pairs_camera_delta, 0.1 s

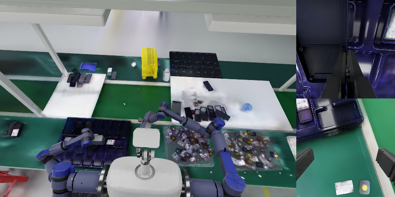R -55 201 1225, -49 34 81, 34 -78 53, 73. L -395 351 1231, -4 52 85, 100 3 3, 1. Camera 1308, 1 -56 -83

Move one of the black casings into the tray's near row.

R: position x=-1 y=+2 z=+1 rotation rx=-0.2 ry=-0.1 rz=+0.2 grip=+1 | L: position x=+27 y=+45 z=-32 rotation rx=-1.3 ry=+1.3 rz=+0.9 grip=-1
